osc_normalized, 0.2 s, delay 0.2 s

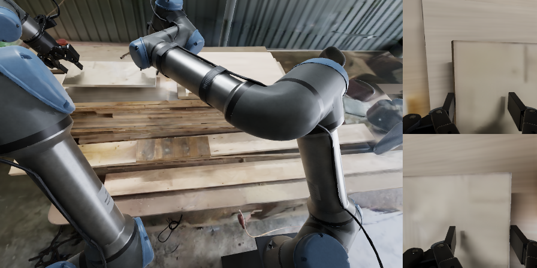R 726 145 311, 16 32 -93, 0 -94 -33, 62. L 732 446 308, 15 -33 -93, -2 -94 33, 62. Camera 25 43 849, 55 -13 -82, -10 -99 9

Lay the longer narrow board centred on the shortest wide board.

[0.003, -0.070, 0.026, 0.000, 0.000, 0.000, -0.41, 0.001, -0.070, 0.028, 0.000, 0.000, 0.000, -0.41]
